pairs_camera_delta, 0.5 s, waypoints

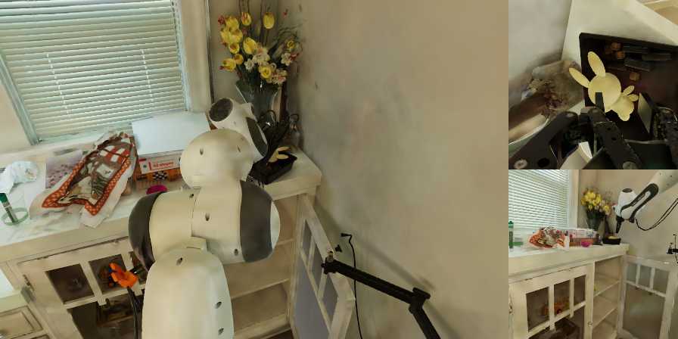R 40 -65 1117, 36 24 90, -55 83 0, 40. Camera 718, 0 -82 -58

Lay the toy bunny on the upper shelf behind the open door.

position x=+24 y=-10 z=+26 rotation rx=-0.1 ry=+2.9 rz=-12.5
